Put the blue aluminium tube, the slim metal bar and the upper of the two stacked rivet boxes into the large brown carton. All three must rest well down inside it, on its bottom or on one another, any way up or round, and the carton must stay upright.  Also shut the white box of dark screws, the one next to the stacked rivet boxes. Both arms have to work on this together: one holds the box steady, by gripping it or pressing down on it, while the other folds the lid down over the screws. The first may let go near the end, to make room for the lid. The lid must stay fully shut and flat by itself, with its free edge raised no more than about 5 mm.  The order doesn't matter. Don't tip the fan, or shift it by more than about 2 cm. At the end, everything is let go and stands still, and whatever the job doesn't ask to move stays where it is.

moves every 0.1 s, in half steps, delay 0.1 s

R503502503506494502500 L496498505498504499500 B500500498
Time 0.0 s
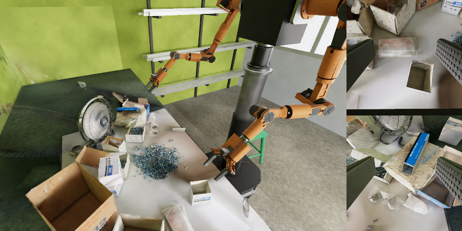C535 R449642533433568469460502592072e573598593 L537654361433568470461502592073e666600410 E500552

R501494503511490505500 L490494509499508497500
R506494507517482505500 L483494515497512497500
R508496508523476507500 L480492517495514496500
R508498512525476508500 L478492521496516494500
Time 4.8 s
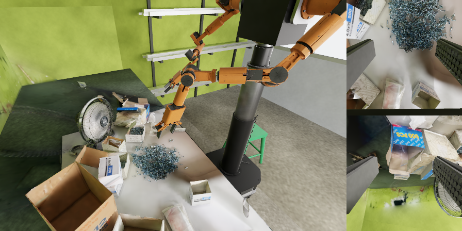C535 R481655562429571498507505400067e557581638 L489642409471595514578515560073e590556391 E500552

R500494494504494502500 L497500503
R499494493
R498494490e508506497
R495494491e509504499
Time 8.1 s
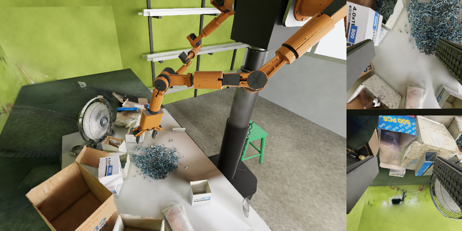C535 R467654549429570501506508400067e548581621 L466642398472595516582515555073e565555375 E500552

B517510495
B517510495
B517510495
B517510495
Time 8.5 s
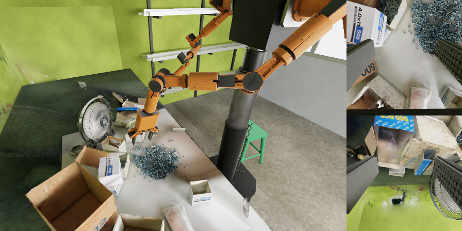C535 R465654547429570502505508400067e547581618 L461642396472595516583515554073e561555371 E500552

B518510495
B518510495
B518510495
B518510495
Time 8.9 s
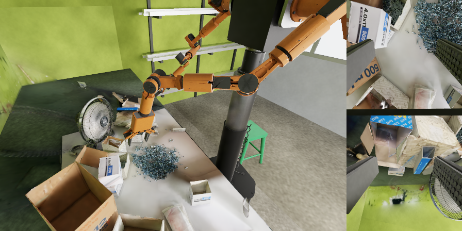C535 R462654545429570503504508400067e545581615 L457642394472595516583515553073e556555368 E500552

B517510496
B517510496
B517510495
B517511495
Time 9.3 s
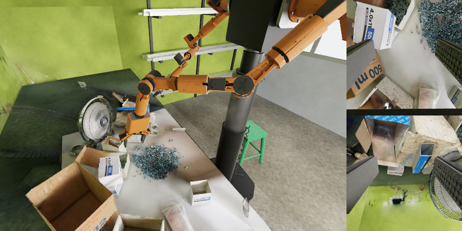C535 R459654543429570503503508400067e542581612 L453642392473595517584515552073e552555365 E500552

B518511495
B518511495
B518510495
B518510495
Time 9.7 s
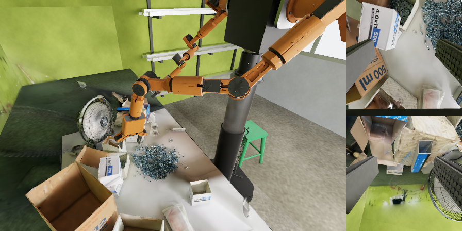C535 R457654540429570504502508400067e540581609 L449642389473595517584515551073e548555362 E500552

B517510495
B517510495
B517510495
B517510495
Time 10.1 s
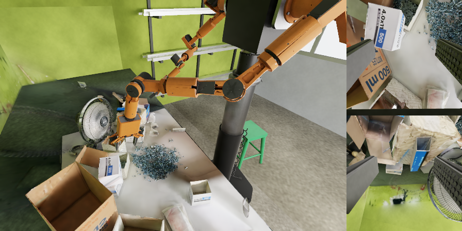C535 R454654538429570505501508400067e538581606 L445642387473595517585515551073e543555359 E500552

B517510495
B518510495
B518510495
B518510495
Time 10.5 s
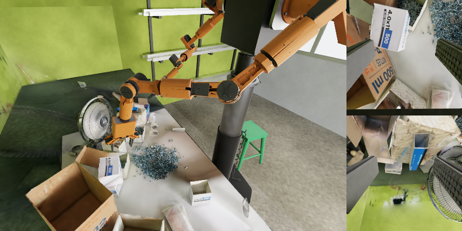C535 R451654536429570506500508400067e536581603 L441642386473595517585515550073e538555356 E500552

B518511495
B517511495
B517511495
B517510495
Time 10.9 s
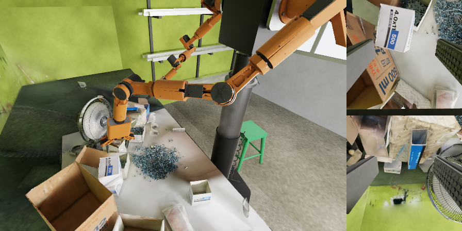C535 R448654534429570506499508400067e534581600 L436642383473595518586515549073e534555353 E500552

B517510495
B517510495
B517510495
B518510495
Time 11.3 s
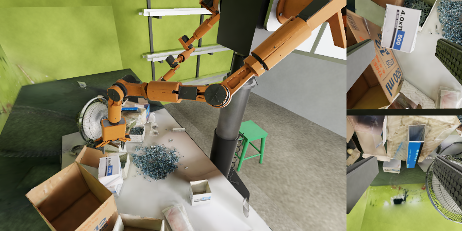C535 R446654532429570507498508400067e532581597 L432642382473595518586515548073e529555350 E500552

B518510495
B518510495
B518510495
B513508497
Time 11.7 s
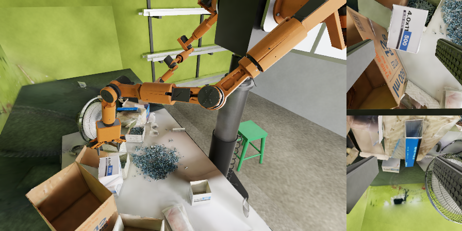C535 R443654530429570508497508400067e530581594 L428642380474595518587515547073e525555347 E500552

B508506498
B504504499
hold
hold
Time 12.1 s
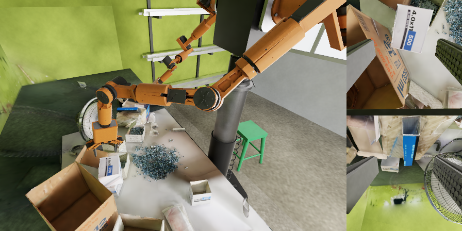C535 R441654529429570508496508400067e528581592 L425642378474595518587515547073e522555346 E500552

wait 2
R492514498
R485528496498500499500
R475544493
R469556494496500499500
R479538494
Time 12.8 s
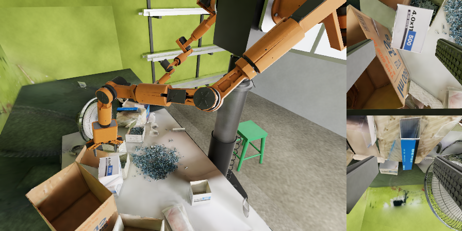C535 R437662528429570507496507400067e528583590 L425642378474595518587515547073e522555346 E500552

R479538494e508516477
R475546493498500499500e509520471
R483536495
R488530499
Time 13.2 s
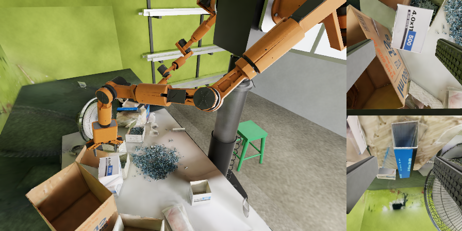C535 R432670527430571506496505400067e528586585 L425642378474595518587515547073e522555346 E500552

R488530499
R490526497
R492522498
R494518498e511510488
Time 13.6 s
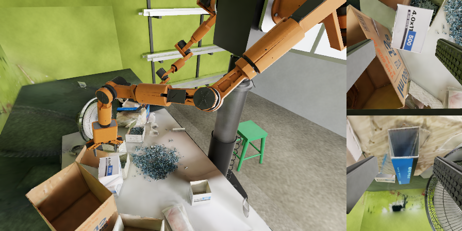C535 R430676527430571506497505400067e527587582 L425642378474595518587515547073e522555346 E500552

R496514499e513510489
R498514499
R498510501
R498508501
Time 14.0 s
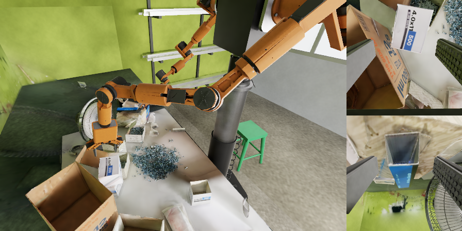C535 R429679527430571506497505400067e528588580 L425642378474595518587515547073e522555346 E500552

R498510499
R498510499
R498506499
hold
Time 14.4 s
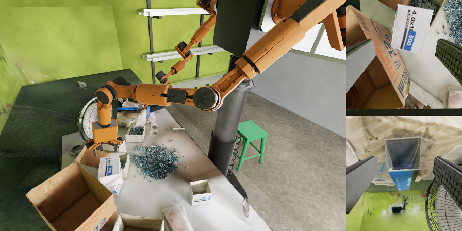C535 R429681527430571506497505400067e528589579 L425642378474595518587515547073e522555346 E500552

hold
hold
hold
R500500500498500499462
R500500500498500499462
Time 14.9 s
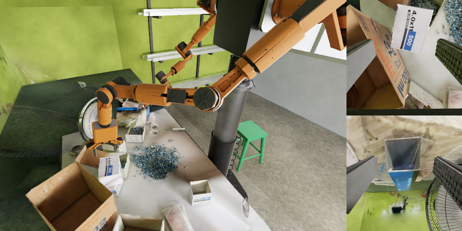C535 R428681527430571506497505400062e528589579 L425642378474595518587515547073e522555346 E500552

R501500498500500500472
R500500500500500500489
R500500500500500500489
R500500500500500500489
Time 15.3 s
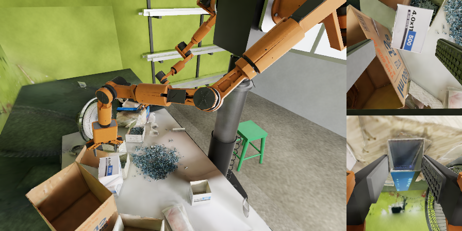C535 R428681527430571505497504400040e528589579 L425642378474595518587515547073e522555346 E500552

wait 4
R499480502
R499458502
R504428499494504500490
R508406494490508499490
R512422485480514497490
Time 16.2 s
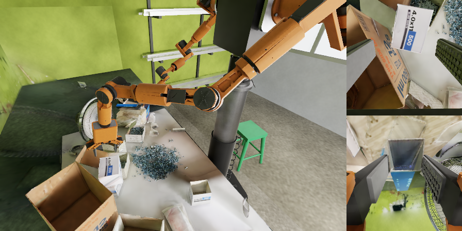C535 R429670526430571504495501400040e528587583 L425642378474595518587515547073e522555346 E500552

R517446473472520495490
R519462468470520494490
R519470468470520496490
R521474468470522496490
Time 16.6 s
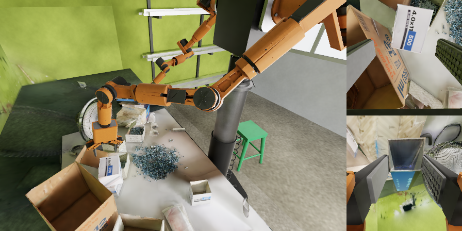C535 R432658520432574500481482404040e530586585 L425642378474595518587515547073e522555346 E500552

R521474468470522494490
R521472466469520494490
R521472466468520496490
R521474468470520496490
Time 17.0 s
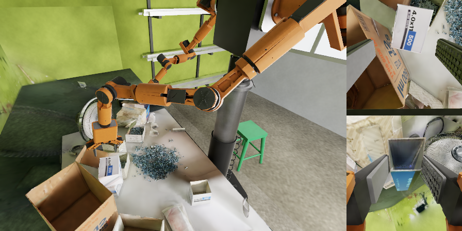C535 R436653513434575493465462415040e534588583 L425642378474595518587515547073e522555346 E500552

R521474466470520494490
R519474466470520494490
R519474466470520494490
R521474468470520494490
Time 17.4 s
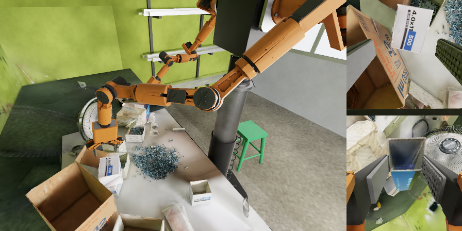C535 R441647506435575487451446432040e539590581 L425642378474595518587515547073e522555346 E500552

R521472466468522496490
R521474466468522496490
R521474466470520494490
R519474468470520494490
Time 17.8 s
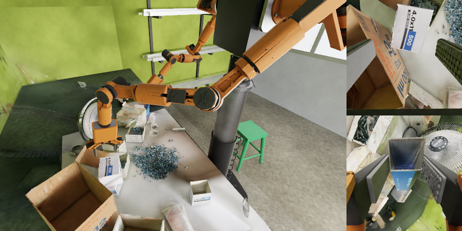C535 R445642499436574480439434456040e545593577 L425642378474595518587515547073e522555346 E500552

R519474468470520496490
R517476465470520496490
R516476463470520494490
R512478460470520494490
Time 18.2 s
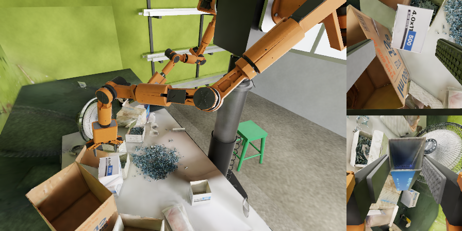C535 R449636492434571474432429481040e552595571 L425642378474595518587515547073e522555346 E500552

R509482459468522496490
R505484456468522496490
R501486455470520494490
R498488452470520494490
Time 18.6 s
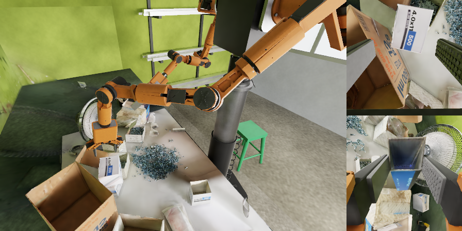C535 R450632482432566468428431509040e560598562 L425642378474595518587515547073e522555346 E500552

R494490451470520496490
R491494448470520496490
R489494448470520494490
R483496444469522494490
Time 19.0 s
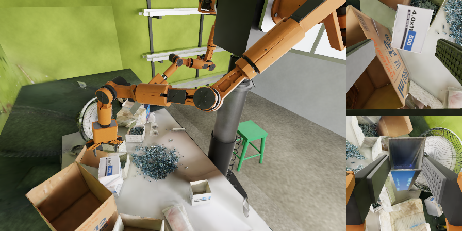C535 R448630472429561465430438536040e565599549 L425642378474595518587515547073e522555346 E500552

R480498441468522496490
R481500439470520496490
R480500441470520494490
R478500441470522494490
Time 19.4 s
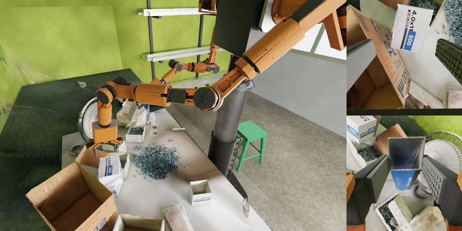C535 R445630460425555463435452559040e569599534 L425642378474595518587515547073e522555346 E500552

R479500439470522496490
R479500439468520496490
R478500441468520496490e500484436
R476498440470520496490e496482435
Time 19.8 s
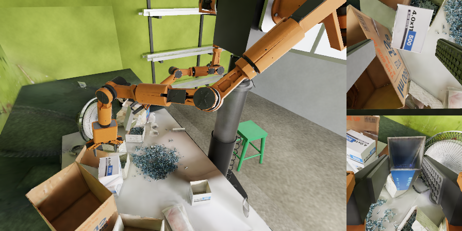C535 R440631447421550464445471579040e572596517 L425642378474595518587515547073e522555346 E500552

R476498440472520497490
R478498441470522496490
R482500444472520495490e492472434
R487498462482510497490e487488470
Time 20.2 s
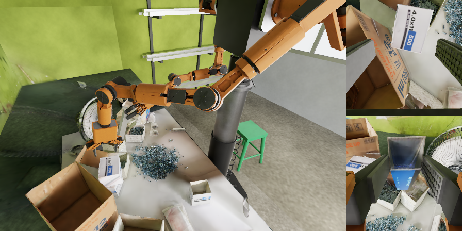C535 R435631435417545466459492591040e572590502 L425642378474595518587515547073e522555346 E500552

R487496472488508499490
R489500472484510498490
R492496469486508498490e483494485
R491498477490508499490
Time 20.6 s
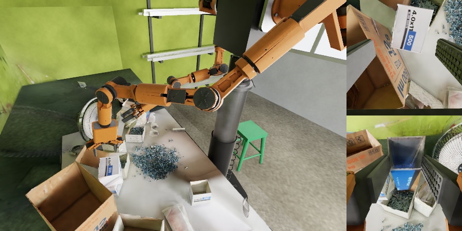C535 R433631428415542468466504594040e570587494 L425642378474595518587515547073e522555346 E500552

R492498483496506501490
R493500486496504499490
R495498488496502499490
R496498491496502501490
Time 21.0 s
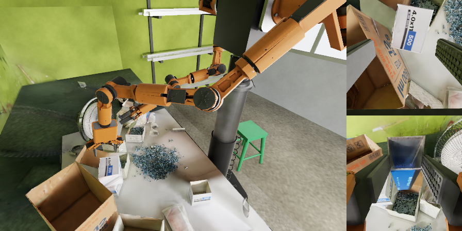C535 R431631426414542470471509595040e567587493 L425642378474595518587515547073e522555346 E500552

R496500491496504501490
R497500489496504499490
R496498491
R497498495
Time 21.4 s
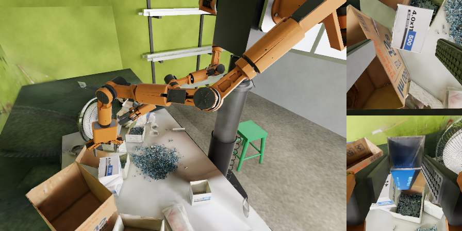C535 R430631424414541471473513596040e565587493 L425642378474595518587515547073e522555346 E500552

Re494506509
Re496506509
hold
hold
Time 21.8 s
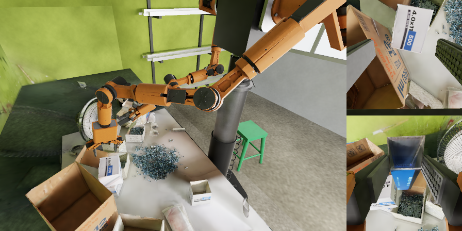C535 R430631423414541470473513595040e564587494 L425642378474595518587515547073e522555346 E500552

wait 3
R498500499 L499510496502500501492
R496500499 L501520490502500501492
R493498496 L503534482501498502477
R491500496e473516524 L502544478503498503483
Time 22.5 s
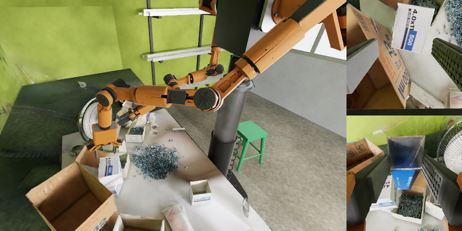C535 R430631423414541470473513595040e563587494 L425644377473594519587516547062e523555345 E500552

R491498496e465520532 L505550474504498501474
R488498499 L502548476503496503486
R489498495 L502548476503498503476
R491498494498500499490 L504548476503498503486
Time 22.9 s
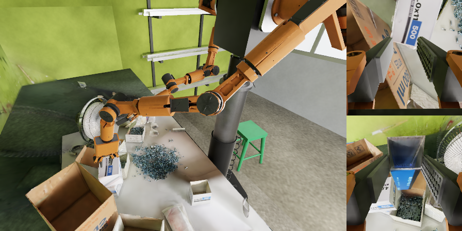C535 R427631422414541471473512596040e557590498 L425654372470593521586516548029e524558345 E500552

R484502490e460510519 L501550480503496503480
R475506483e443510520 L501554480503498503490
R478520488 L500552494504498501489
R490530491 L495540503e485518511
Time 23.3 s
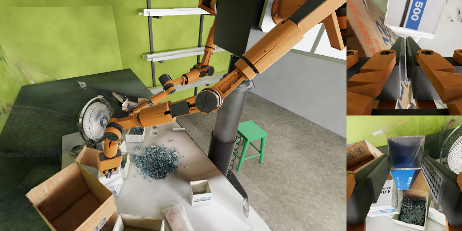C535 R424632420414541470474514595040e551591499 L427666367469592522585516550001e523557347 E500552

R497528495 L497532505
R499524496e477532519 L499528504
R499524496e472536522 L494520507
R496526499 L497524503e488504513
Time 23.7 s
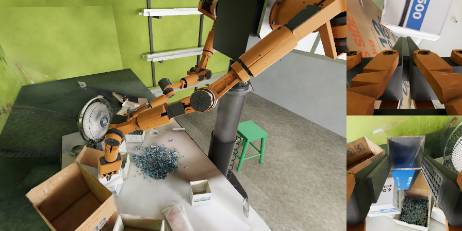C535 R424637418414541470473514595040e548597500 L425672368468592523585517551000e520558350 E500552

R500520498 L500522502
R500514498 L495512503
R501514498e479518517 L499512502
R501512498e474514520 L499510502
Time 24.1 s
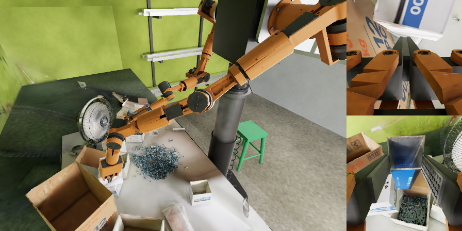C535 R424641418414541470474514595040e546601501 L425676368468592523585517551000e519560352 E500552

R498512501 L500512502
R498510500 L500512502
R498510500 L500512502
R500504498e487512509 L500506502
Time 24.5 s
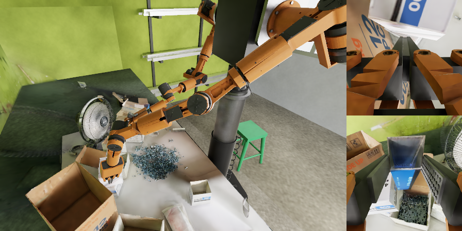C535 R424644418414541471474513596040e543604504 L426678369468592523585516551000e519562352 E500552

Re487508509
hold
hold
hold
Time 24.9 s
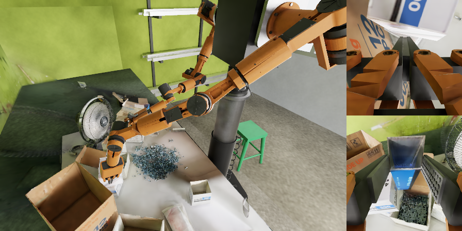C535 R424644417414541470473513596040e541605504 L425679369468592523585516551000e519563352 E500552

R501502496 L499500504
R501502494 L499500506
R503500488 L497500512
R504500485 L496502515
R505498481e478504498 L495502513
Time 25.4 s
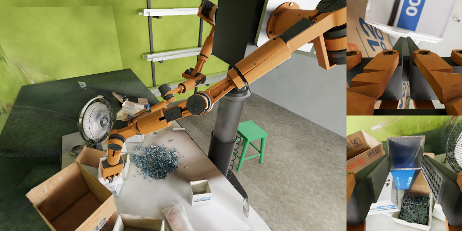C535 R424644416414541471474513596040e541604504 L425679370468592523585516551000e519563353 E500552

R505500479e473504501 L495500511
R506502477 L497502512
R506498477 L497500512
R508498475 L495500511
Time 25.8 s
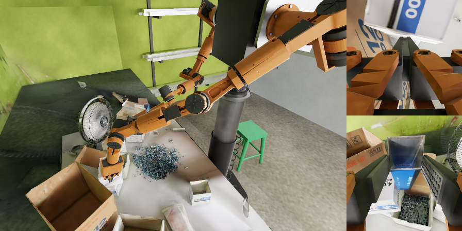C535 R424645413413541472473509596040e537605502 L425679371469593522585517550000e518563354 E500552

R509500473494502499490e484498492 L495500513
R506490483492502498490e479502501 L495488511
R502478490490502498490 L496478509
R502468494492502498490 L498468508e502474494
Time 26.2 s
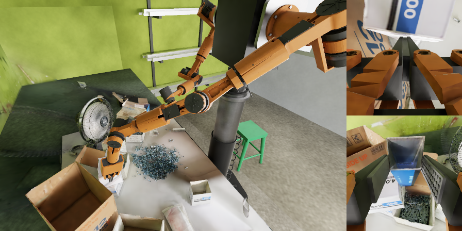C535 R425644411413541473474507596040e535603501 L425679372470593522585516550000e518563354 E500552

R502464492492502498490 L497464505
R501448494492502498490 L497450503
R503436495492502498490e478508513 L497438503e542556410
R504434493490502498490e472512513 L502438499e529538427
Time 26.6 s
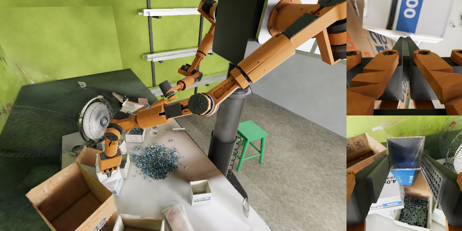C535 R425635411413541474474506596040e534599501 L425670372470593522585516551000e520562348 E500552

R501438494490502498490 L500442500
R501450494492502498490 L497452503
R501464494492502498490 L497462503
R504482493492502498490e484498506 L497480503
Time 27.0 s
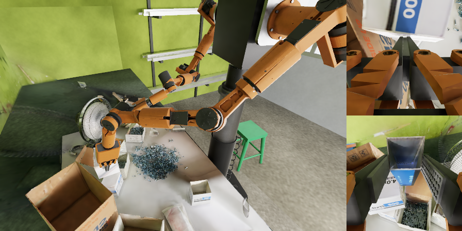C535 R425624411413541474474507596040e531600503 L425659372470593522585516551000e524566338 E500552

R504494493492502498490e486500507 L497494503
R501498494492500498490 L499498506
R503498495492500498490 L497498505
R503498497492502498490 L497498505
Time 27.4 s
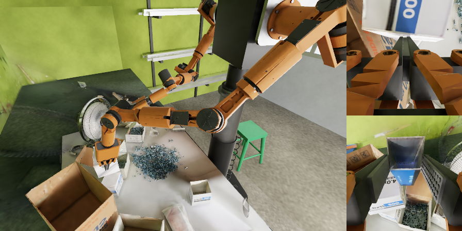C535 R425623411413541473474508596040e529599503 L425658372470593521585516550000e524566337 E500552

R503498495492502498490 L497498505
R501500494494502499490 L497496505
R501498494494502499490 L497496505
R503498495492500498490 L497498505
